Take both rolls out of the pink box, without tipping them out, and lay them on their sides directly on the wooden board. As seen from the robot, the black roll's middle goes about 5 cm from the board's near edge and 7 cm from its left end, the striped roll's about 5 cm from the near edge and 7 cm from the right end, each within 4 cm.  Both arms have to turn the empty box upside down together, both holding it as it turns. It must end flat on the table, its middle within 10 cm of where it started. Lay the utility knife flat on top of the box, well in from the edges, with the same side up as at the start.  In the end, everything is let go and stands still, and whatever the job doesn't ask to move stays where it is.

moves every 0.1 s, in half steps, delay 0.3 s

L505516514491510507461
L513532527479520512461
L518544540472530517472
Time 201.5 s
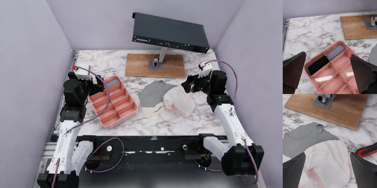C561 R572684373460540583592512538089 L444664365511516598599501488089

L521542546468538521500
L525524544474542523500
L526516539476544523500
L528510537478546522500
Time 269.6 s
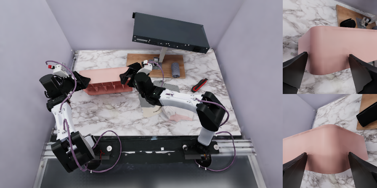C561 R484681377455521587575561524082 L425678369525530592589456489082

R447540379502440478500 L552548424497540506500
R446546383501444476500 L553554430499536508500
R446550391501448474500 L551562432497530506500
R449546397499452476500 L552558436496526504500
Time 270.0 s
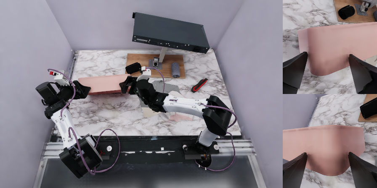C561 R484683366447523582577553535082 L426681358532532589592466479082

R448534409500458484500 L548548445500522504500
R445520419503464492500 L545538451505520506500
R444516427504468496500 L542536459507518505500
R441514434504472498500 L539538466506516503500
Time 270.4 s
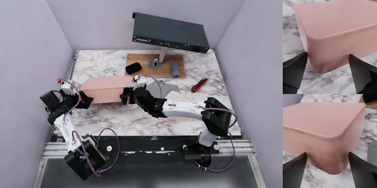C561 R484695356444536574582535545082 L428694350534541585594476474082

R440512442504476500500 L537538472506516503500
R438510446504478502500 L534540478508518503500
R437512454504480504500 L533542485508516503500
R438506462505484508500 L529538493510516503500
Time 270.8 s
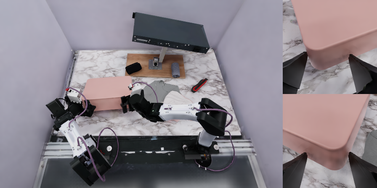C561 R485706350446545571584521550083 L429705344530547583595486473082

R436486468503484514500 L528514501514516501500
R435474475504486518500 L525504509514516501500
R434464481502488522500 L524496514516516500500
R432462481502488522500 L522496516516516500500
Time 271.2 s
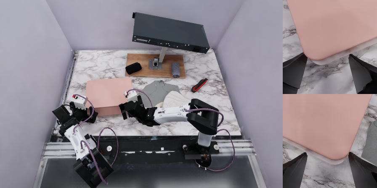C561 R485718345452552570585508552082 L430717339527552581596492473082

R430460483503488524500 L520496514516514498500
R428454483503488526500 L520488516518514498500
R428458483501488526500 L519492512514512497500
R428462481501488524500 L521496508512510495500
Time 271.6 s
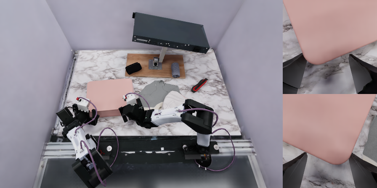C561 R486724344456555571585502552082 L431722339527554580596496471082

R427466479499488524500 L523500506507510493500
R429470477496486523500 L522504502505508491500
R431470477495486525500 L524502499503508490500
R431468477495484525500 L524500499503508488500
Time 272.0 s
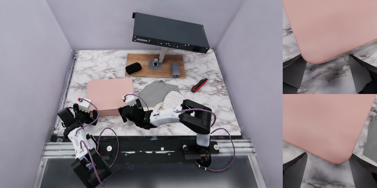C561 R485724345458553573586499551082 L430724340526551582595502469081

R431468475493484525500 L526498497501508486500
R431466475493484525500 L526496497501506486500
R431466475493484525500 L526496497500506484500
R433466475493484525500 L526496497500506484500
